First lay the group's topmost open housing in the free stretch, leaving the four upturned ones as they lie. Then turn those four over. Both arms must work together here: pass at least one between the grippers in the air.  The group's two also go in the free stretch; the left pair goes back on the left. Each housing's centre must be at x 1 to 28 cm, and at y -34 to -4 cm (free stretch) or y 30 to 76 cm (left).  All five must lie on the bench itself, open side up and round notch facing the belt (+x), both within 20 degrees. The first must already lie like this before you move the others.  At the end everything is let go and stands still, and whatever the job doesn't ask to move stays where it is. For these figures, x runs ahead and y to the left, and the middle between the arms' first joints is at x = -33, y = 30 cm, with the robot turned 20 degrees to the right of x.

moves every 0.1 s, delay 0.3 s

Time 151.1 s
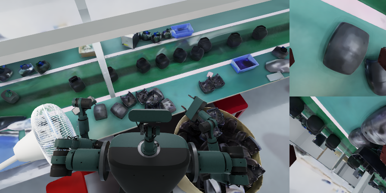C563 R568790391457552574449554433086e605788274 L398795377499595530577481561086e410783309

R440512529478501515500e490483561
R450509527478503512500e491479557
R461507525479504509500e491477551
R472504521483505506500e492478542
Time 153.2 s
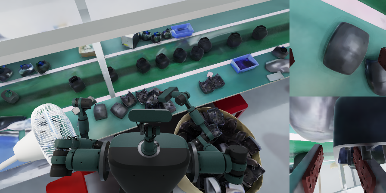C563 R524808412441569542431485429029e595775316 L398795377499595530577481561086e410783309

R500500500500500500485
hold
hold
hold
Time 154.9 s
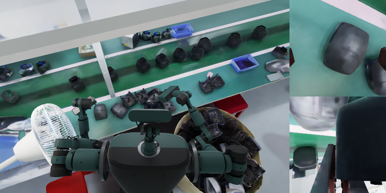C563 R525796408441569542432485429003e594776315 L398795377499595530577481561086e410783309

hold
hold
hold
hold
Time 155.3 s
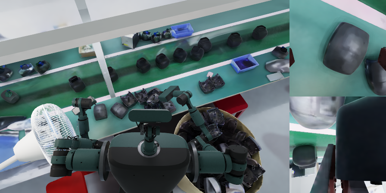C563 R525796408441569542432485429003e594776315 L398795377499595530577481561086e410783309

R502501501500501500498e499500499
R507504504499504499498e498501499
R515507508497509498498e497501499
R523510512496513497498e496501499
R529513514495516496498e495501498
R536516515494519496498e493501497
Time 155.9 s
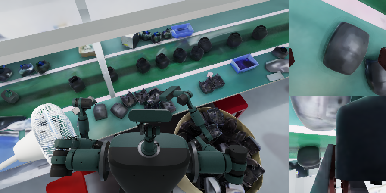C563 R529797410445571545426484434003e593776315 L398795377499595530577481561086e410783309

R543517515494523496498e492502496
R549518513494526495498e492502496
R553518510494528494498e491502496
R556517506494530495498e490501496
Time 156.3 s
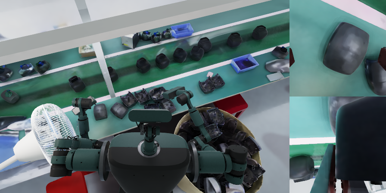C563 R545804416464577552410484460003e591776314 L398795377499595530577481561086e410783309

R558516501495531495498e490502495
R559515497496532494498e489502494
R559512492498532493498e489501494
R557509487499532493498e490502494
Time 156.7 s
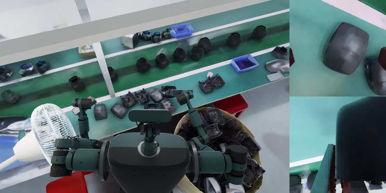C563 R569811418494584554401490505003e587777312 L398795377499595530577481561086e410783309

R554507484500531493498e490501494
R550504481501529492498e489501495
R545501479502527492498e490501494
R539499479504525492498e491501494
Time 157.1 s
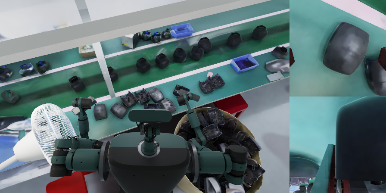C563 R594815413528584547414500551003e582778309 L398795377499595530577481561086e410783309

R534497479504522492498e492501494
R528495480504519493498e492500496
R522495483504516494498e493500496
R517496486503512495498e495500497
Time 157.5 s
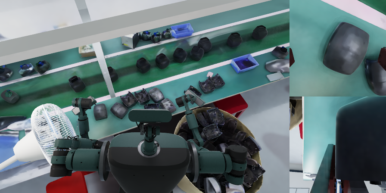C563 R611815404553577535440505580003e579778307 L398795377499595530577481561086e410783309

R512497490503509496498e497500498
R507498494502505497498e498500498
R502499498e499500499
hold
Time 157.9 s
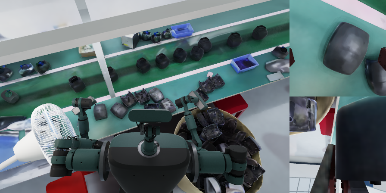C563 R618813398564571528455505589003e576778306 L398795377499595530577481561086e410783309

hold
hold
hold
R500506500
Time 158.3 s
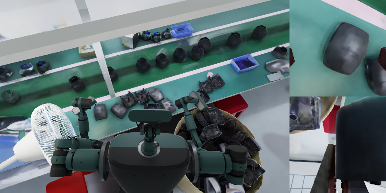C563 R619813397566570527458505591003e576778305 L398795377499595530577481561086e410783309

R500512500
R500514500
R500514500
R500508500
R500502500500500500524
R500501500500500500524
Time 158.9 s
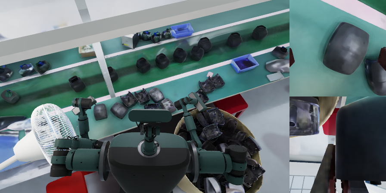C563 R619818397566570527458504591003e576779305 L398795377499595530577481561086e410783309

R500500499500500500513
hold
hold
hold
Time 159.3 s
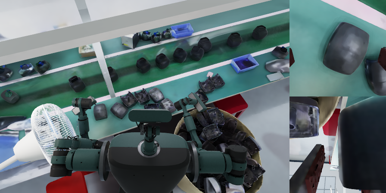C563 R619819397566570527458504591026e576779305 L398795377499595530577481561086e410783309

R499494500
R498488499
R498486499
R498486500
R498487500
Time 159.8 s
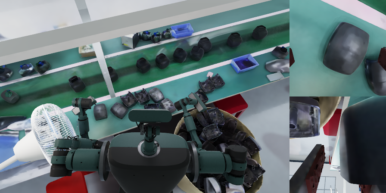C563 R619817396567570527458505591026e576779305 L398795377499595530577481561086e410783309

R498487499500500500540
R498486499500500500540
R498486499500500500538e503499504
R498486499500500500519e504499504
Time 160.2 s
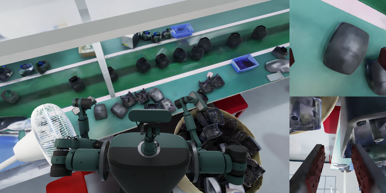C563 R618811396567570527458505591040e575778306 L398795377499595530577481561086e410783309

R498486499
R498486499
R499492499
R500498500
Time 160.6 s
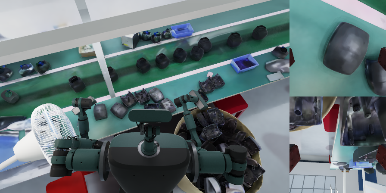C563 R617805396566570527458505591078e575778307 L398795377499595530577481561086e410783309

hold
hold
hold
Re500500500
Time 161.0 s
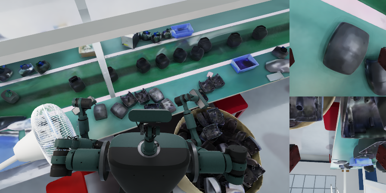C563 R617803396567570527458504591078e575777307 L398795377499595530577481561086e410783309

R499500501499498500500e500500501
R497500502497496499500e500500501
R496500502496495498500e499499501
R494500503495493498500e499499500
R493500505494491498500e500500500
R492500506493489497500e500500500
R491501506492488496500e499500500
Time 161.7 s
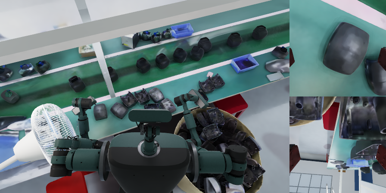C563 R616803396566570528453509588078e575777308 L398795377499595530577481561086e410783309

R490501506491486496500e499500500
R488501506491485496500e499500500
R487501507490484495500e499499500
R487501507489483494500e499499501
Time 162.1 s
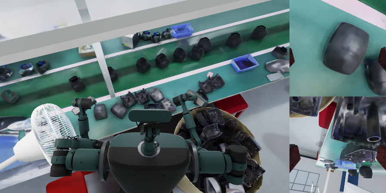C563 R613803399565570530440522577078e575777308 L398795377499595530577481561086e410783309

R486501508489482494500e499499501
R484501508488481493500e499499501
R484501508488480492500e499499501
R483501508488479492500e499499500
